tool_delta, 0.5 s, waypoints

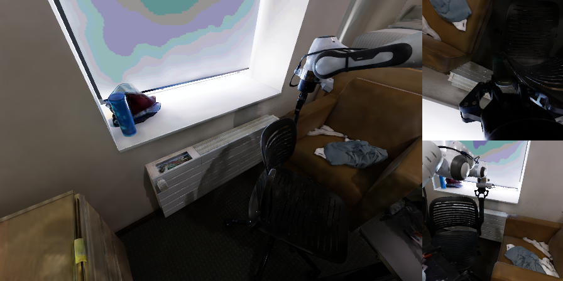R 481 469 802, 2 100 -1, -53 0 -85, 51. Camera 570, 1 66 76, 100 -2 0

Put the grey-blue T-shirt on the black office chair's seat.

R492498500500498503537
